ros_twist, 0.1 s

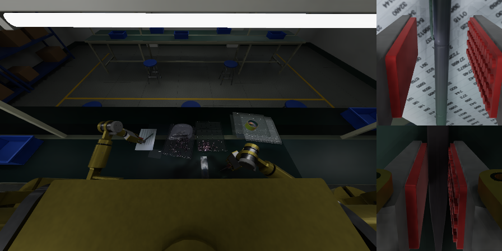R 254 -303 15, 0 0 -100, -92 -39 0, 10. L 470 387 24, 23 -22 -95, 67 74 0, 27. Base. Camera 63 1 839, 56 0 -83, -1 -100 0

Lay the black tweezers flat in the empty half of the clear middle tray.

right_twist: {linear: {x: 0.000, y: 0.000, z: 0.000}, angular: {x: 0.00, y: 0.00, z: 0.00}}
right_gripper: {position: 0.001}
left_twist: {linear: {x: 0.000, y: 0.000, z: 0.000}, angular: {x: 0.00, y: 0.00, z: 0.00}}
left_gripper: {position: 0.028}
cmd_vel: {linear: {x: 0.000, y: 0.000}, angular: {z: 0.00}}
